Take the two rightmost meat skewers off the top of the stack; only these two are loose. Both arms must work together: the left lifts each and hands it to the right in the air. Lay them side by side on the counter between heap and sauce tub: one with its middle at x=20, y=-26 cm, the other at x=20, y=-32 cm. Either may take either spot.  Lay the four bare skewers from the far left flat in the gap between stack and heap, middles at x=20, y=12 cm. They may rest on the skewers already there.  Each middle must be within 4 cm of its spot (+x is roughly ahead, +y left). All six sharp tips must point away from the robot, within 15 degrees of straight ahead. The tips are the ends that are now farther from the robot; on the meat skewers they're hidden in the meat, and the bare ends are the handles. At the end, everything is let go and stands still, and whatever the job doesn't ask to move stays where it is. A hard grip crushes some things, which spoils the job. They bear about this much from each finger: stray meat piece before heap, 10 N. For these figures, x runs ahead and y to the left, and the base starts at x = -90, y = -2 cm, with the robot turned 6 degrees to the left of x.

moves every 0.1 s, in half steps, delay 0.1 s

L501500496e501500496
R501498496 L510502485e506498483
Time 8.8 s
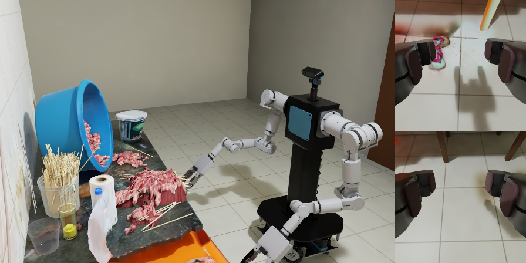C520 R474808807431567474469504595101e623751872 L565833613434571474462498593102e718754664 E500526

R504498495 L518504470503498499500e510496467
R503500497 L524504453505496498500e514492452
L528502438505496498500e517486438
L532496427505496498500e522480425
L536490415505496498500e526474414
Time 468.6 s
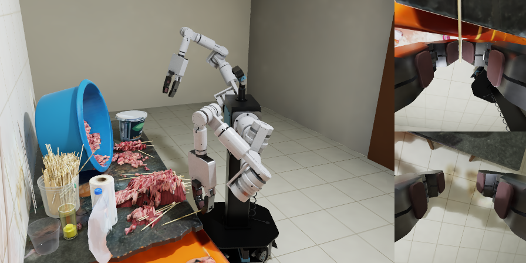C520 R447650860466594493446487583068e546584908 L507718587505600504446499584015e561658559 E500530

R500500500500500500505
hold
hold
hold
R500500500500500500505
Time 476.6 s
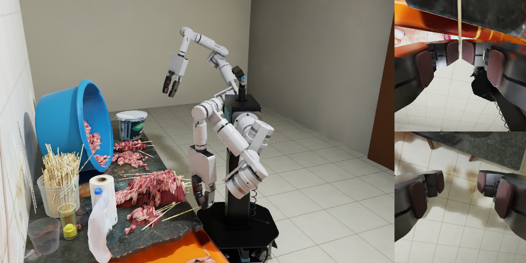C520 R447650860466594493446487583072e546584908 L508713586506600504446500584015e558656559 E500530

hold
hold
R500500500500500500505
hold
L494492502e494494502
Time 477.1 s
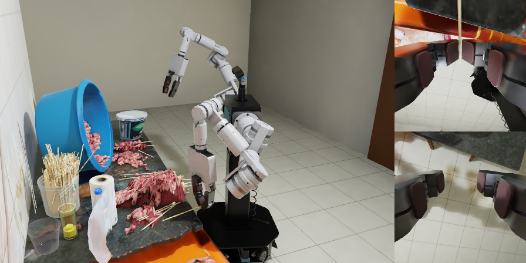C520 R447650860466594493446487583067e546584908 L508713586506600504446500584015e556654560 E500530

R500500500500500500505 L478472505502504500500e478474505
L458446503502508500500e459448511
L446420500500508500500e451424519
L444400498500508502500e454404527
R500500500500500500505 L448390495498504504500e466396532
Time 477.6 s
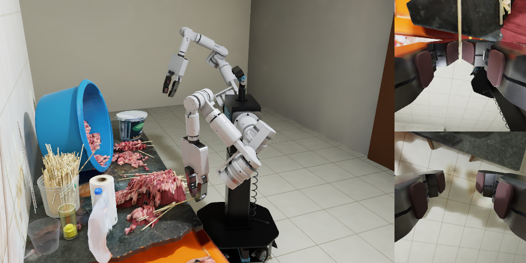C520 R447650860466594493446487583073e545583908 L497697586506600504451499587015e550641563 E500530

L460392491496500506500e480400535
L475408490496498506500e492418530
L488440493e499448520
R500500500500500500505 L496476498e501478508
L498494500
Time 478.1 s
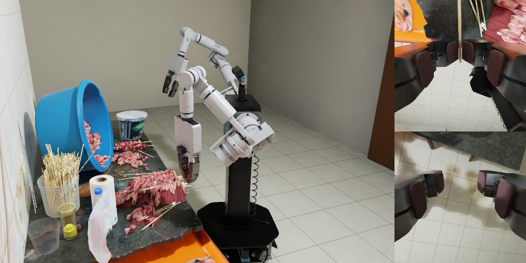C520 R447650860466594493446487583072e546583908 L491678585502600502451500587015e545624569 E500530

L500500500
hold
hold
hold
hold
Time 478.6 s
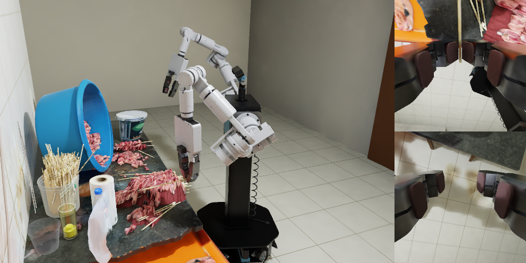C520 R447650860466594493446487583068e546583908 L491678585503600502451500587015e545623569 E500530

R500500500500500500505
hold
hold
hold
R502500500500500500505
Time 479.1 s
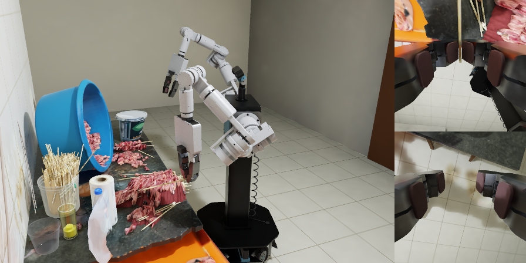C520 R447650860466594493446487583073e546583908 L491678585503600502451500587015e545623569 E500530

hold
hold
hold
hold
hold
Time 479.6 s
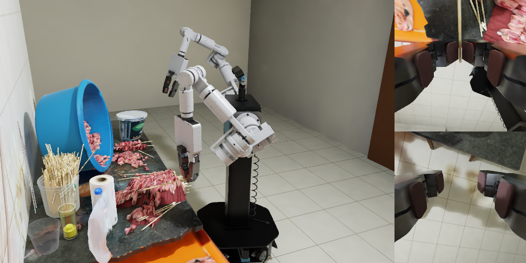C520 R447650860466594493446487583071e546583908 L491678585503600502451500587015e545623569 E500530

hold
R500500500500500500505
hold
hold
hold
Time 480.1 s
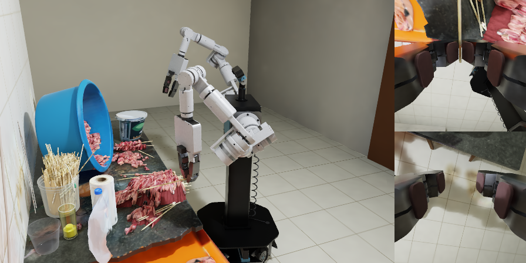C520 R447650860466594493446487583068e546583908 L491678585503600502451500587015e545623569 E500530

R498500500500500500505
hold
hold
hold
hold
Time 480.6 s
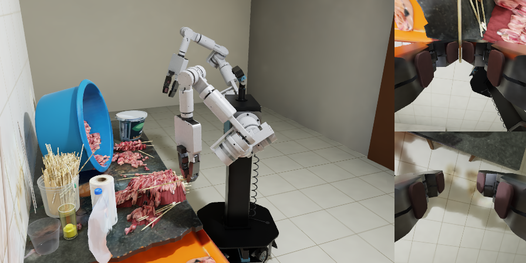C520 R447650860466594493446487583073e546583908 L491678585503600502451500587015e545623569 E500530

hold
hold
R500500500500500500506
hold
hold
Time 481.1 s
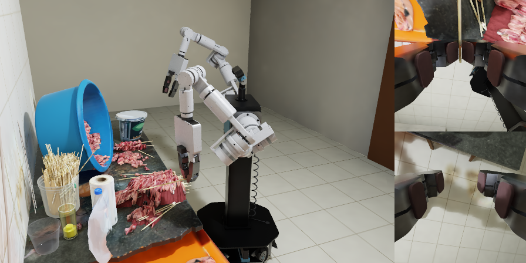C520 R447650860466594493446487583069e546583908 L491678585503600502451500587015e545623569 E500530

hold
R500500500500500500505
hold
hold
hold
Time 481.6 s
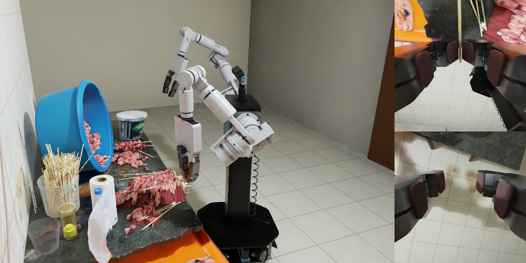C520 R447650860466594493446487583070e546583908 L491678585503600502451500587015e545623569 E500530

hold
hold
hold
R500500500500500500505
hold
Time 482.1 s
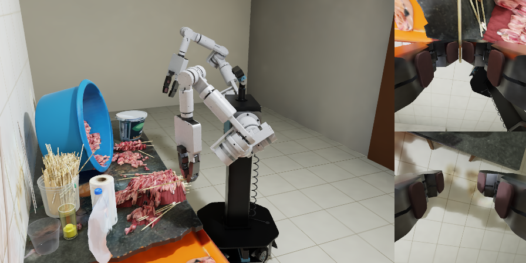C520 R447650860466594493446487583072e546583908 L491678585503600502451500587015e545623569 E500530

hold
hold
R500500500500500500506
hold
hold
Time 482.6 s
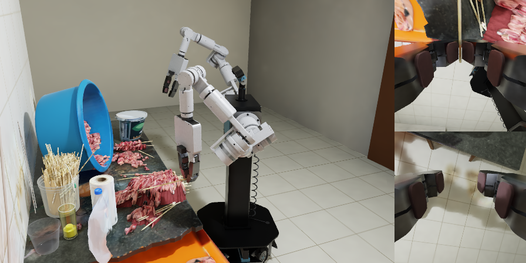C520 R447650860466594493446487583069e546583908 L491678585503600502451500587015e545623569 E500530

hold
hold
hold
hold
R500500500500500500505
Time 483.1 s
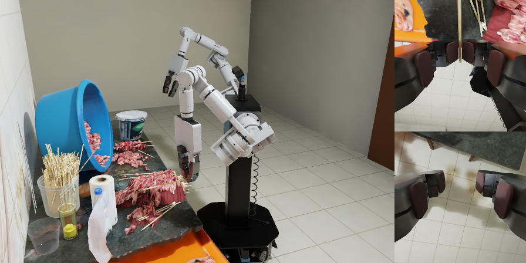C520 R447650860466594493446487583072e546583908 L491678585503600502451500587015e545623569 E500530

hold
hold
hold
R500500500500500500505
hold
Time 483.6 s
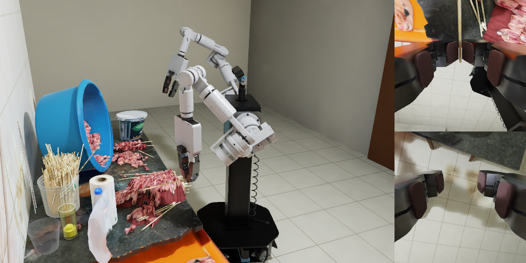C520 R447650860466594493446487583072e546583908 L491678585503600502451500587015e545623569 E500530

hold
hold
hold
L492496505e494494504
L470490526498502500500e475480518
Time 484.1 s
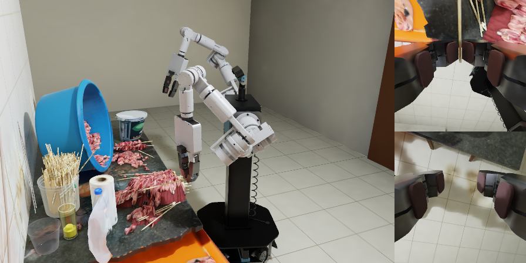C520 R447650860466594493446487583067e546583908 L491678585502600502451500587015e543621571 E500530

R500500498500500500505 L442486556496506500500e450464537
L418486589496510498500e426454559
L402492620498512496500e406452580
L394504647498514496500e393458597
R500500500500500500505 L396518671500516494500e390470613
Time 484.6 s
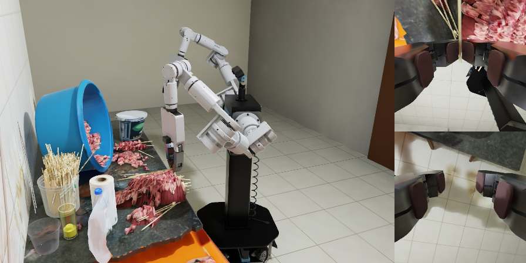C520 R447650860466594493446487583073e545583908 L469675611504600500458502591015e526613587 E500530

L407534686502518494500e391482623
L425548691503518492500e401498626
L446556685505516492500e414510623
L465556664505512492500e435516606
L482546627504510494500e453516583
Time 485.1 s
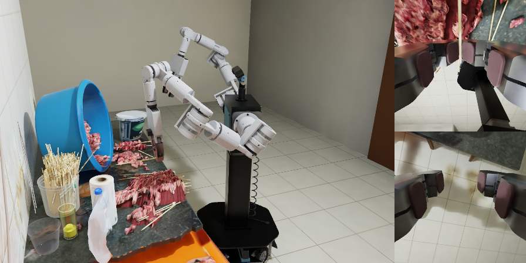C520 R447650860466594493446487583071e546583908 L450687659510599503472500596015e503611614 E500530

L491530576502506496500e473512550
L498512530e489504523
L500502504
hold
hold
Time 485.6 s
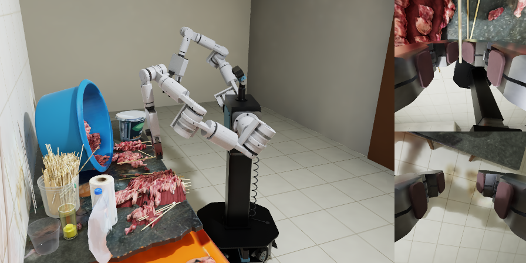C520 R447650860466594493446487583067e546583908 L449690669512599503475500597015e498612623 E500530

R500500500500500500506
hold
hold
hold
hold
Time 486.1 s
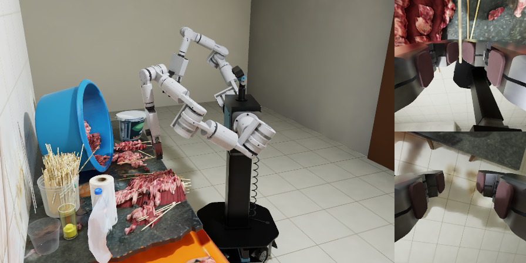C520 R447650860466594493446487583073e546583908 L449690669512599503475500597015e498612623 E500530

hold
hold
hold
hold
hold
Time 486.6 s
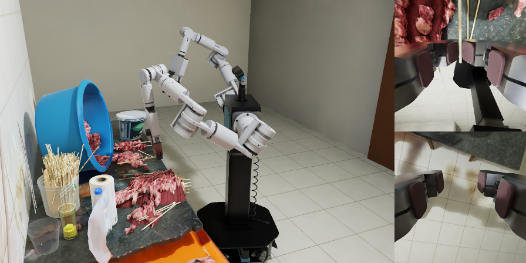C520 R447650860466594493446487583071e546583908 L449690669512599503475500597015e498612623 E500530

hold
R500500500500500500505
hold
hold
hold
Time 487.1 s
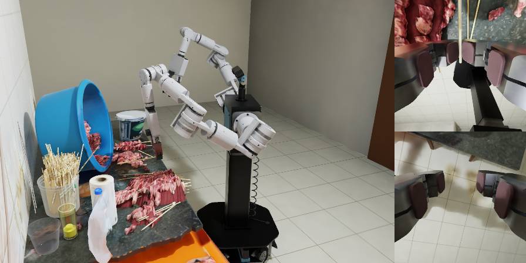C520 R447650860466594493446487583067e546583908 L449690669512599503475500597015e498612623 E500530

R500500500500500500506
hold
hold
hold
hold
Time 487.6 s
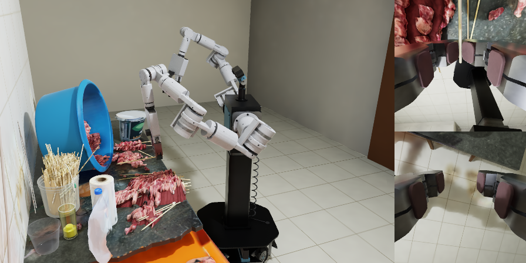C520 R447650860466594493446487583073e546583908 L449690669512599503475500597015e498612623 E500530

hold
hold
R500500500500500500505
hold
hold
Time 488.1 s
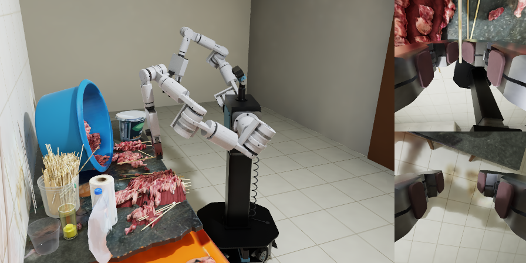C520 R447650860466594493446487583070e546583908 L449690669512599503475500597015e498612623 E500530

hold
R500500500500500500505
hold
hold
hold
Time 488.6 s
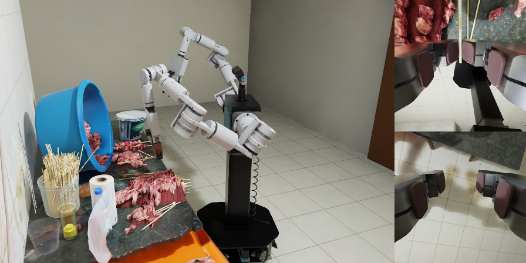C520 R447650860466594493446487583067e546583908 L449690669512599503475500597015e498612623 E500530

R500500500500500500506
hold
hold
hold
hold
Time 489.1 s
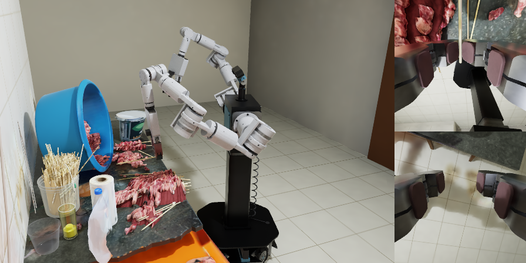C520 R447650860466594493446487583073e546583908 L449690669512599503475500597015e498612623 E500530

hold
hold
hold
hold
hold
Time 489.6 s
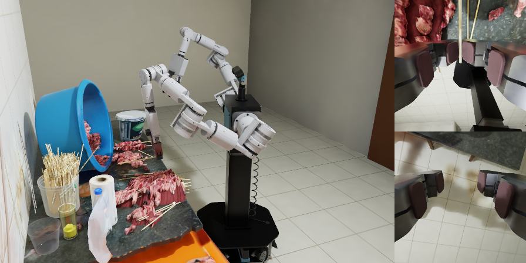C520 R447650860466594493446487583070e546583908 L449690669512599503475500597015e498612623 E500530

hold
R500500500500500500505
hold
hold
hold
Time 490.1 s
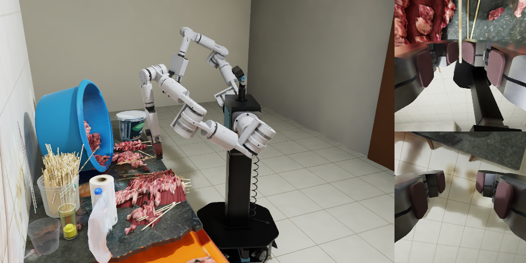C520 R447650860466594493446487583069e546583908 L449690669512599503475500597015e498612623 E500530

hold
hold
hold
R500500500500500500505
hold
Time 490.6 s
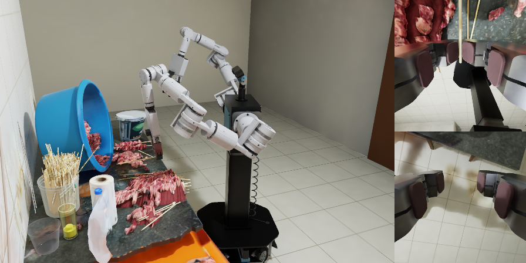C520 R447650860466594493446487583072e546583908 L449690669512599503475500597015e498612623 E500530

hold
hold
R500500500500500500506
hold
hold
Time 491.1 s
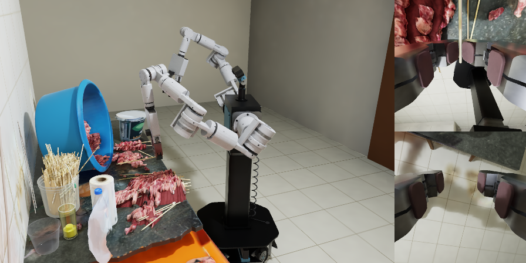C520 R447650860466594493446487583069e546583908 L449690669512599503475500597015e498612623 E500530

hold
hold
hold
hold
hold
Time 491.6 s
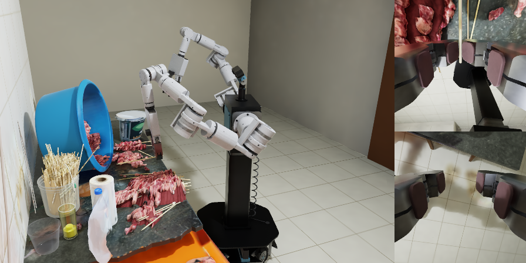C520 R447650860466594493446487583071e546583908 L449690669512599503475500597015e498612623 E500530

hold
hold
hold
R500500500500500500505
hold
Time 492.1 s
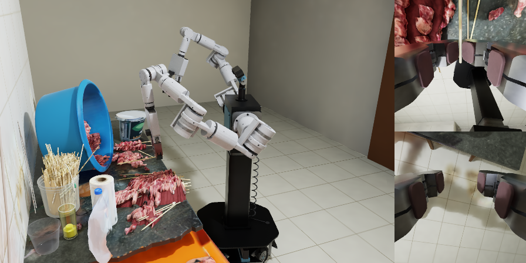C520 R447650860466594493446487583073e546583908 L449690669512599503475500597015e498612623 E500530

hold
hold
R500500500500500500506
L492546505500498496500e488520497
L481634511503496488500e470560492
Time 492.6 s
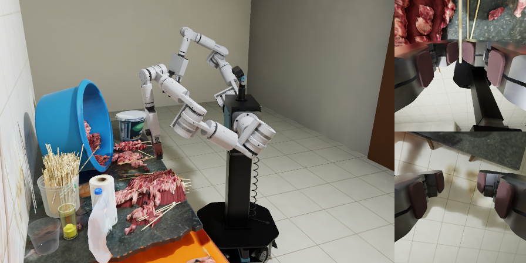C520 R447650860466594493446487583068e546583908 L448693669512599504474500597015e497615623 E500530

L488656507503496486500e469570490
L500582500501498492500e485538491
L502518498
hold
R500500500500500500505
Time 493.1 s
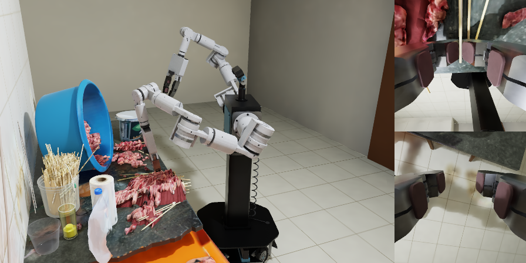C520 R447650860466594493446487583072e546583908 L447714670519598505473500596015e493623622 E500530

hold
hold
hold
R500500500500500500506
hold
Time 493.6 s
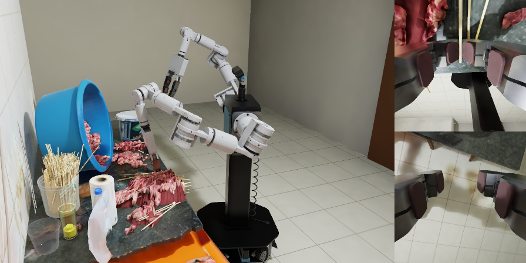C520 R447650860466594493446487583073e546583908 L447714670519598505473500596015e493623622 E500530

hold
hold
hold
hold
L500500500500500500514
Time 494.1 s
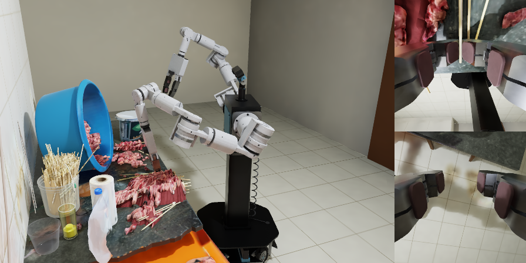C520 R447650860466594493446487583068e546583908 L447714670519598505473500596015e493623622 E500530

R500502500500500500505 L500498500500500500514
L500494500500500500508
L500492500
L500482500500500500494
R500500500500500500505 L500474500
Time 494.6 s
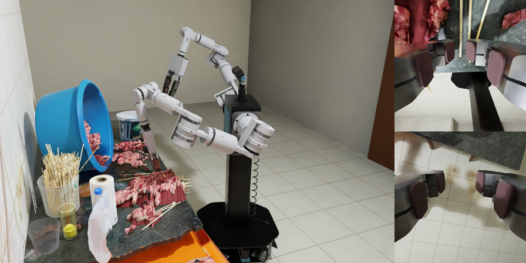C520 R447650860466594493446487583073e546583908 L447712669519598505472500596021e493622623 E500530

L498470502500500500505
L500470502
L500472502
L500472500
L500474500
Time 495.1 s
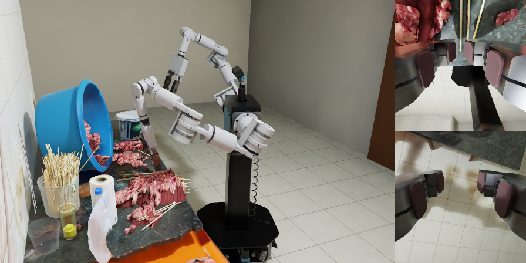C520 R447650860466594493446487583070e546583908 L447704669519598505472500596024e494619626 E500530

L498486500
R500500500500500500506
hold
hold
hold
